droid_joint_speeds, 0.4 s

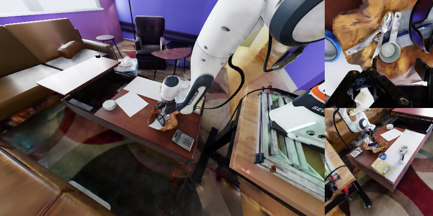R joints 33 70 -19 -102 -7 177 61, 591 94 109, 21 -23 -95, 46 88 -11, 68. Camera 327 517 686, 37 -54 -76, -80 -60 4

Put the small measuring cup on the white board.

[-0.06, 0.23, 0.00, 0.15, 0.11, 0.21, 0.26, 0.25]
